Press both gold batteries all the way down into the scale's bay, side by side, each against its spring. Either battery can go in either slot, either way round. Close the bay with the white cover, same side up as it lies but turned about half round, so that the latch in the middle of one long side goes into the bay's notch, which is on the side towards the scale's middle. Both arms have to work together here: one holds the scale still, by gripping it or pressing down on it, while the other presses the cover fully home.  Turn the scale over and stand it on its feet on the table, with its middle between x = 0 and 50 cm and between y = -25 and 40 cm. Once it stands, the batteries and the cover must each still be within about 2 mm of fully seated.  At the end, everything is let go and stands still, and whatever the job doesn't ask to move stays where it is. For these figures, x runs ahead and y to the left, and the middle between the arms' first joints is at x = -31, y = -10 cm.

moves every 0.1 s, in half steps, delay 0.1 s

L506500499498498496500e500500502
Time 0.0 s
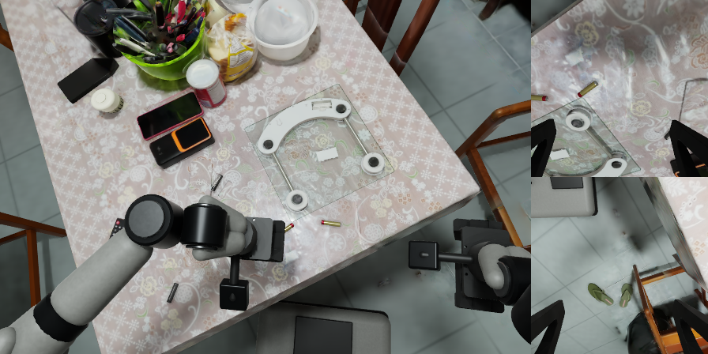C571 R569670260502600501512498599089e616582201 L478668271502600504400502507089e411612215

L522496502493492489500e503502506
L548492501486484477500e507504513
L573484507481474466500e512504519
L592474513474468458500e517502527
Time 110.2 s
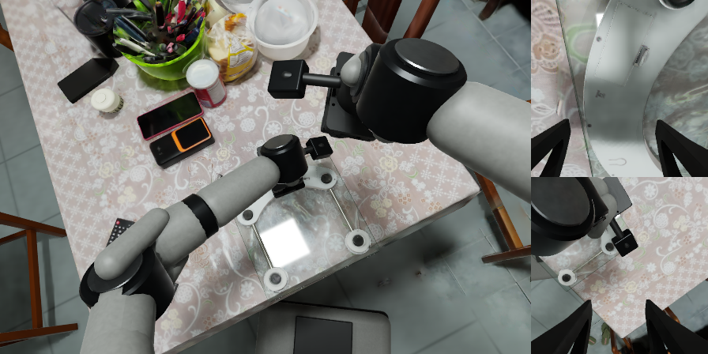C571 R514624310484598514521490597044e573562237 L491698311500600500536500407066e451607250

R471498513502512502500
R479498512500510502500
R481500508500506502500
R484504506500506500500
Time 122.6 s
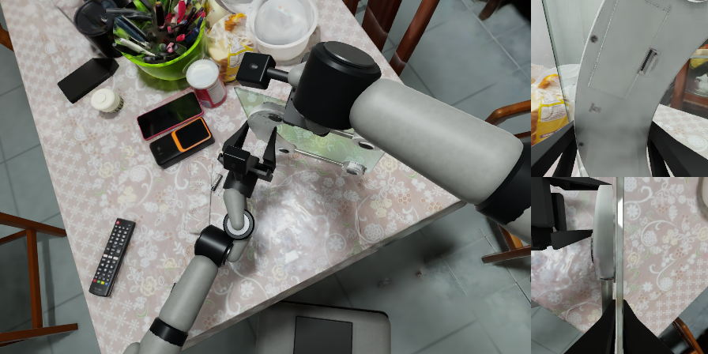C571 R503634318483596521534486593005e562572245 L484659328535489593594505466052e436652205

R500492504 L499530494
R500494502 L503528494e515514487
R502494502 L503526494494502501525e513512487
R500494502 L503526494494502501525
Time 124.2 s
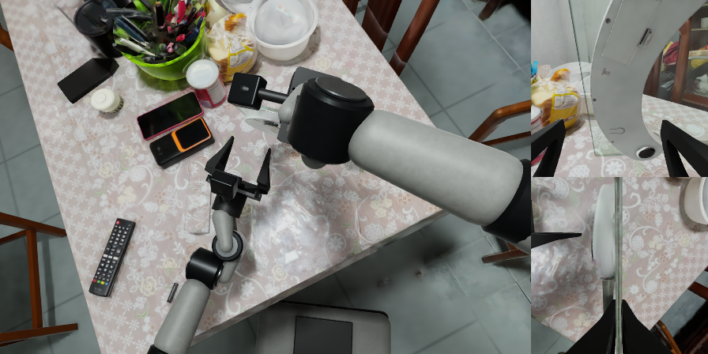C571 R502634316486592536528469591004e567575245 L477662318534487593594505466074e435654193

R531540493533492487497 L447492469
R532542497533492489497e539530490 L472494479
R530542499535490489497e537528488 L495498488e504504484
R530540499537488490497 L506494495e511510491
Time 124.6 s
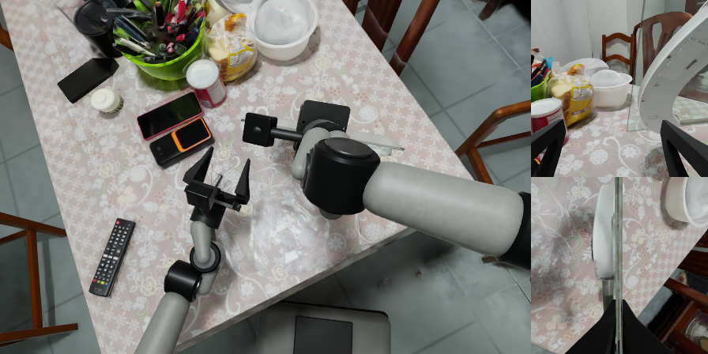C571 R507642313491584553520449584004e575581243 L468662313534488593594506466074e430651187

R528540499537488492497 L504496498
R530542501538490494497
R532542501538490494497
R528554499538488496496
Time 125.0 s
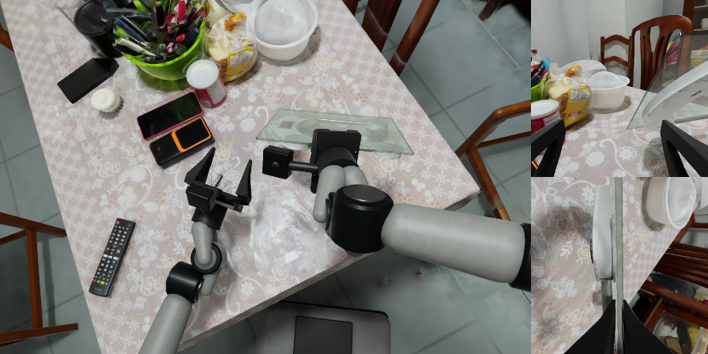C571 R512650313491572569511432573005e581587241 L469661313535487593594505466074e432652186

R524558500540490496496e532588479
R514536501526494498496e525578484
R510542495524496500496
R510548499532496499496
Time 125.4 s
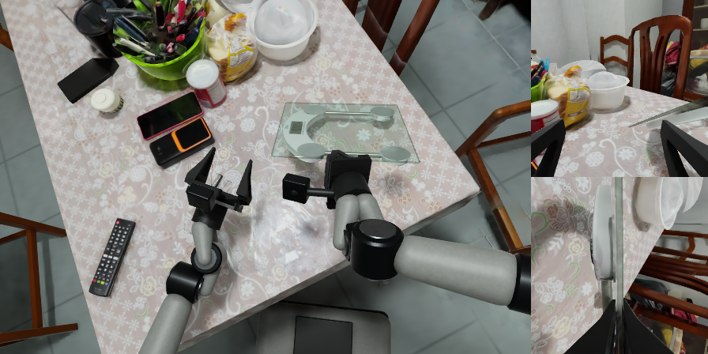C571 R518663312488557581505419558006e587601237 L469661313535487593594505465074e432652186

R500500500500500500495
R500500500500500500495
R490474505
R490496501510496501500
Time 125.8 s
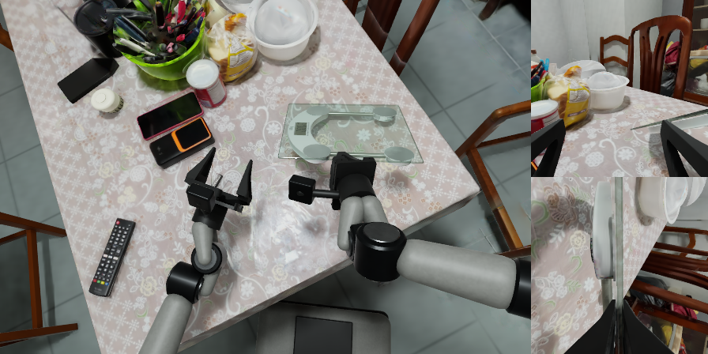C571 R521665313489556582505418557005e588604236 L469661313535487593594505465074e432652186

R492500497506498499500
R492498497
R492498497
R491502491508498499496
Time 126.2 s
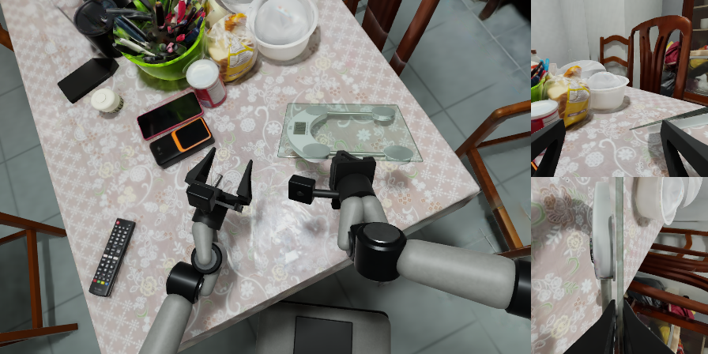C571 R521665313489555583505417556006e588605236 L469661313535487593594505465074e432652186

R491506485510498499496
R492512481514498501496
R492516479516498500496e506558479
R492520477518498500496e507568473
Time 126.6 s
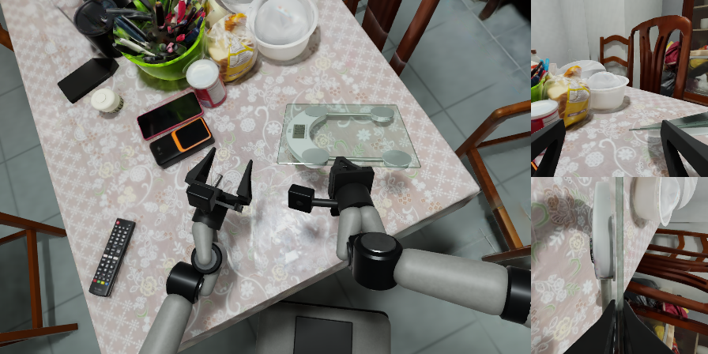C571 R520668310488550586503414550006e589609235 L469661313535487593594505465074e432652186

R496522478516500502496
R500524480520502500496
R498526480522502500496
R500530480522502500496
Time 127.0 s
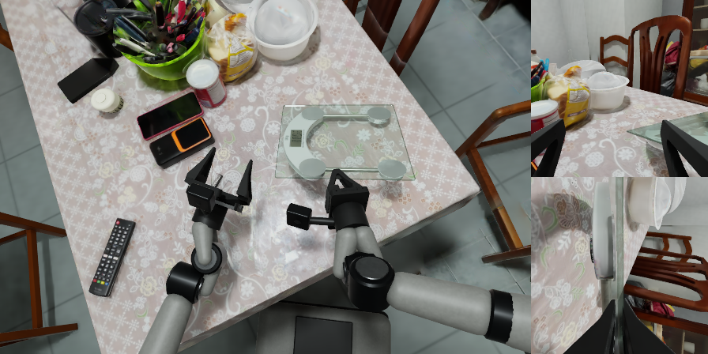C571 R519673306488540591503409540006e589622229 L469661313535487593594505465074e432652186

R500530480522500500496
R502530484522502500496
R500528484522502500496
R499524486518502500496
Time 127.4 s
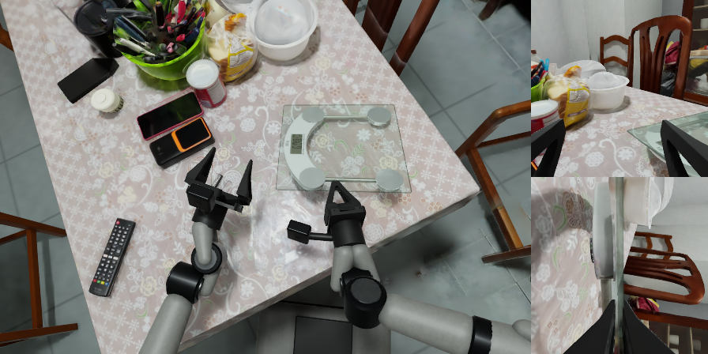C571 R519680302488527596501404528006e588635220 L469661313535487593594505465074e432652186

R495518486516500500496
R495510490512500503496
R495506492510500503496
R493504493508500503496
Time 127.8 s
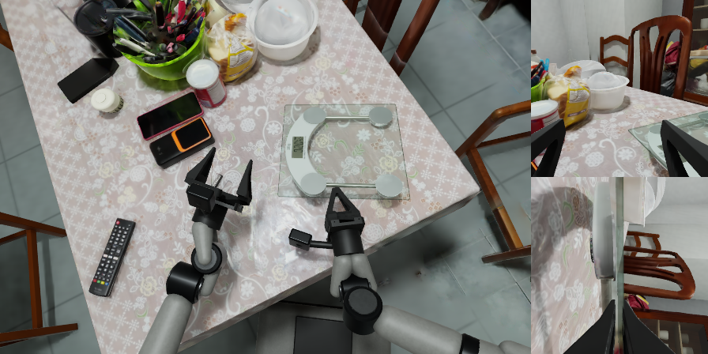C571 R519685301489519597501402519006e585644213 L469661313535487593594505465074e432652186

R493504493510500501496
R493502495508500501496e485528469
R491502495508500501496
R489502495506500503496
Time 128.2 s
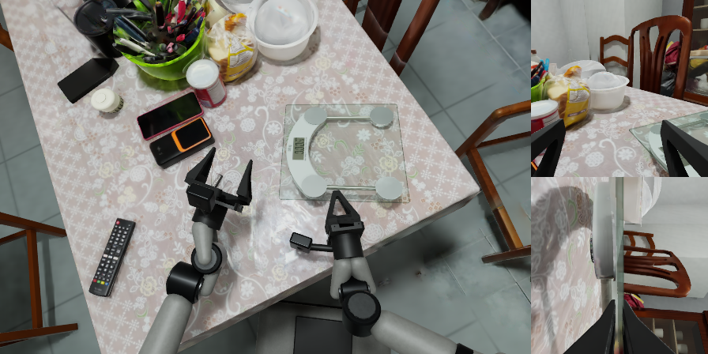C571 R520687300489515598500401515006e584649208 L469661313535487593594505465074e432652186

R487500493506498503496
R487496495504498504496e490518477
R487494495e492516481
R487492495
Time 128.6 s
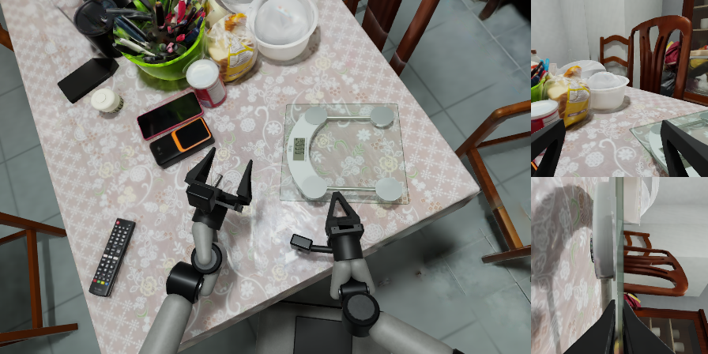C571 R520689299489512599500401512006e582651205 L469661313535487593594505465074e432652186

R488490497
R488490497
R488490497
R490490499
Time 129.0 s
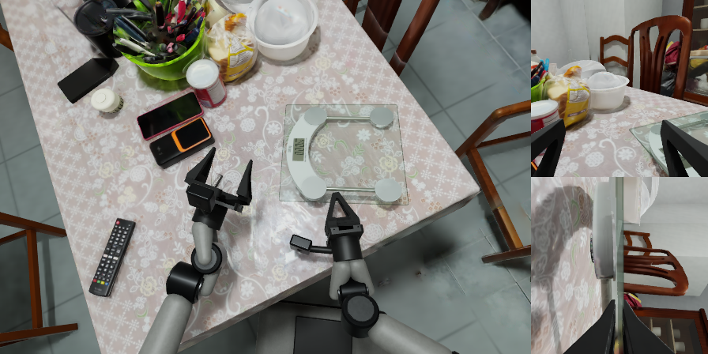C571 R519689299489512599501401512006e582652204 L469661313535487593594505465074e432652186

R492492499
R494492499
R494494499
R496494500
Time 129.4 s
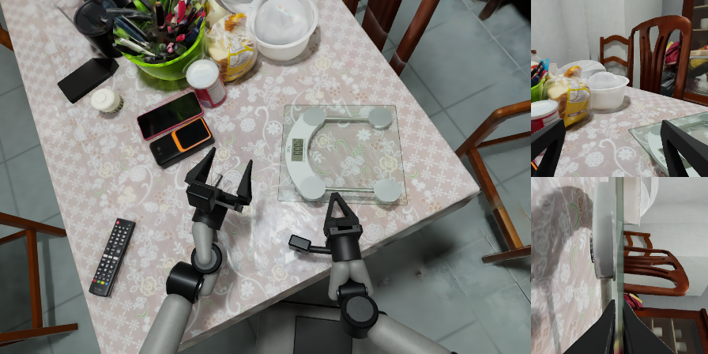C571 R519688299489512599501401513006e582652204 L469661313535487593594505465074e432652186

R498496500
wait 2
R500504500498500500496
R500512500492500501496
R498520498486498497514
R498530498482496496507e500508480
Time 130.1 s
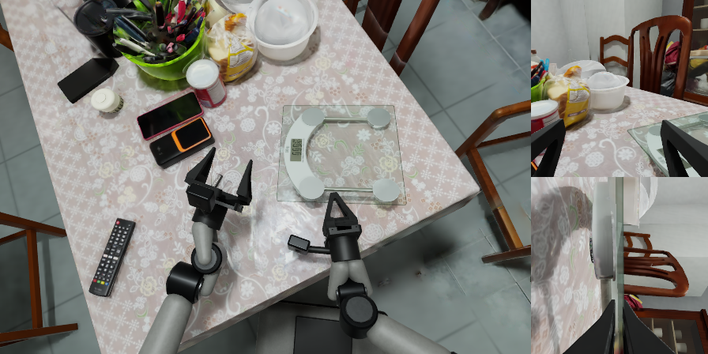C571 R518688299488513598502401513006e581652204 L469661313535487593594505465074e432652186

R503540494477496494520e502512476
R513558487473500493512
R512566483471498493523
R513558485475498490515
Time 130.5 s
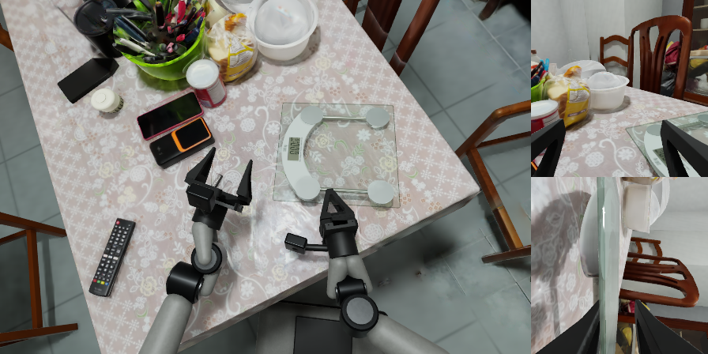C571 R516689300485521597499402521030e582653202 L469661313535487593594505465074e432652186

R513556485473498491524
R511556485473498493516
R516548478479500494509e511500487
R517540470485500495500e512502479
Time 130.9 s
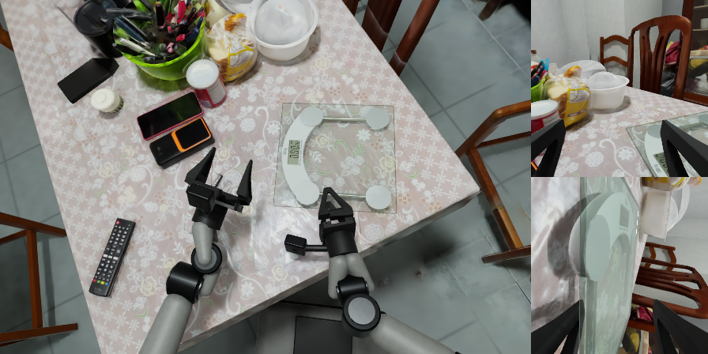C571 R515693299483530594495405530057e583651203 L469661313535487593594505465074e432652186

R518536456488502497500
R521538448486502497500
R522528440485502495500
R522522436487502495500
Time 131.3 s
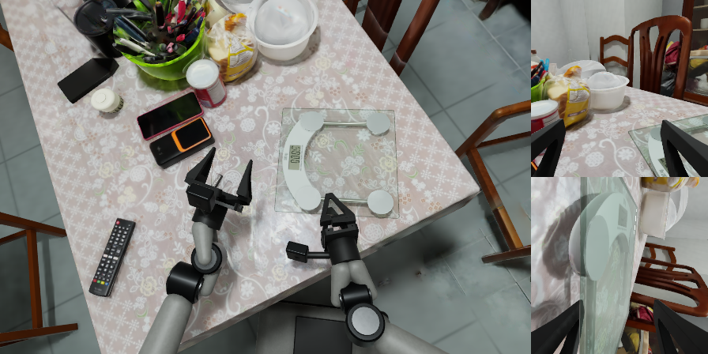C571 R516691295482530594495405530057e586651201 L469661313535487593594505465074e432652186

R521502442487502495500
R521486450485504495500
R520458462488502497500
R519440472490502497500
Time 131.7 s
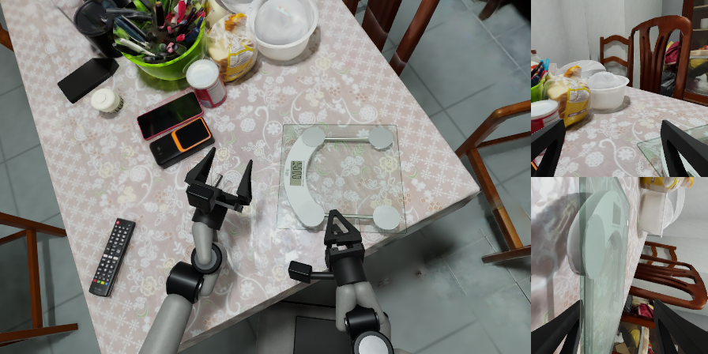C571 R517684285482532593495405532057e591648198 L469661313535487593594505465074e432652186

R521472484491502495500
R517514490489502493500
R517542488487502493500
R517538490489502493500
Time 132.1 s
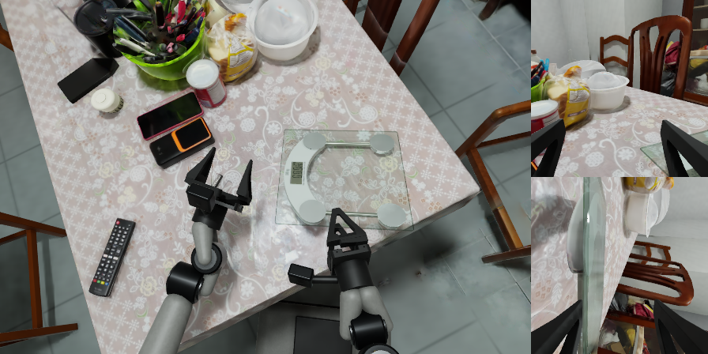C571 R517674284482531593495405531057e595643200 L469661313535487593594505465074e432652186

R515536491489504495500
R515536491489502495500
R513530493490502497500
R505518493494502499500
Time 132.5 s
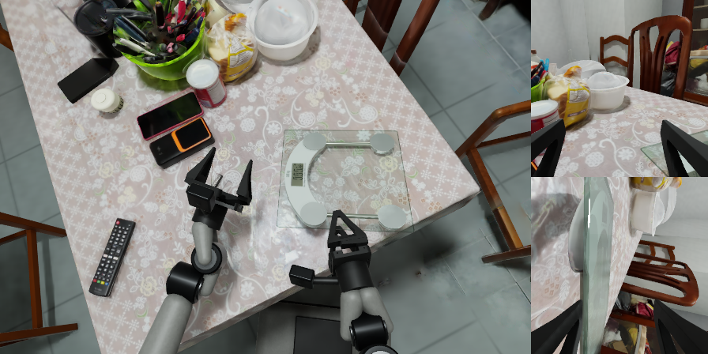C571 R518676283483534592494406534057e595643200 L469661313535487593594505465074e432652186

R504510496
R502506498
hold
hold
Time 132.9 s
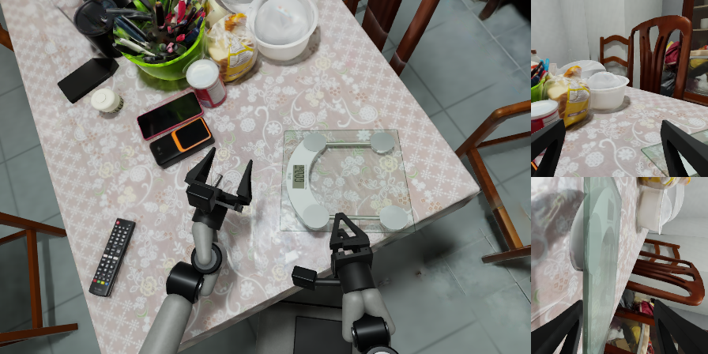C571 R519678282484536592493407536057e596643199 L469661313535487593594505465074e432652186

R500506504
R499512510
R500518518
R497512528
R495514529
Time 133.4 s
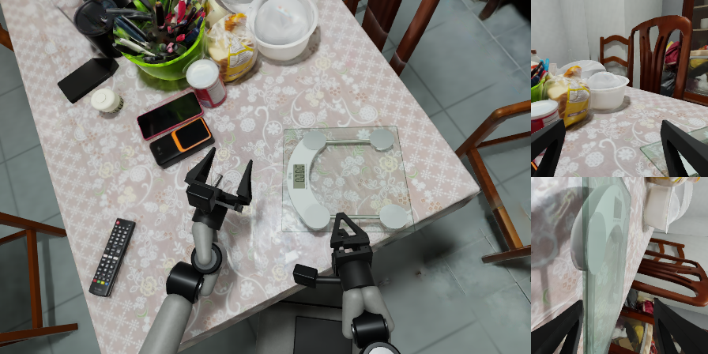C571 R520682284485538591493408537057e595644199 L469661313535487593594505465074e432652186

R494520525
R494524523
R494524521
R494522519
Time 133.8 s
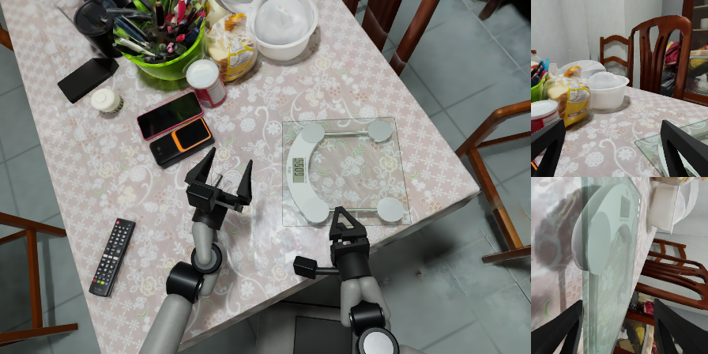C571 R520688287485538591492408537057e592647199 L469661313535487593594505465074e432652186

R496520516
R497518512
R497514510
R497504510
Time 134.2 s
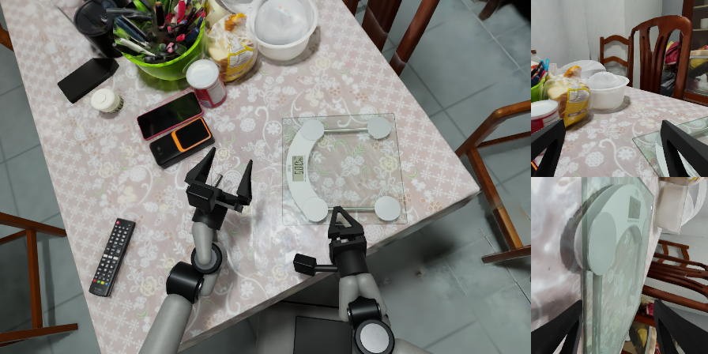C571 R520694289485538591492408538057e590649199 L469661313535487593594505465074e432652186

R497500510
R497504508
R497506506
R498510502
